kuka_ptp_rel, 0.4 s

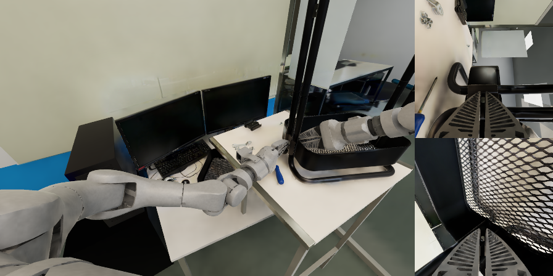R joints 73 -59 -155 -94 -154 -23 -11, 646 -175 105, 49 60 -63, -70 -16 -69, 10. L joints 2 38 93 -108 -150 -37 -17, 638 -129 102, 79 -61 -4, 3 -2 100, 8. Base. Head 13 36. Camera 46 35 547, 79 22 -58, 20 -98 -9

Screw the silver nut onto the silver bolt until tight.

R: PTP_REL {A1 0.42, A2 -0.24, A3 0.02, A4 -0.54, A5 0.09, A6 0.45, A7 -0.27}
R: GRIP(1.3)
L: GRIP(7.7)
